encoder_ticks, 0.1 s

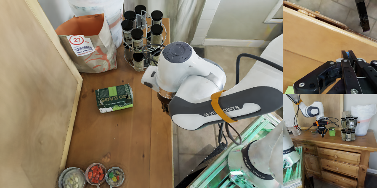R joints 10 -14 10 -161 1 147 -49, 348 122 56, -1 -2 -100, -93 36 0, 7. Camera 163 399 794, 35 -30 -89, -65 -76 0
2166,1893,2161,219,2064,3718,1490,7

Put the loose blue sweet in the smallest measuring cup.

2212,1883,2202,234,2099,3698,1547,0
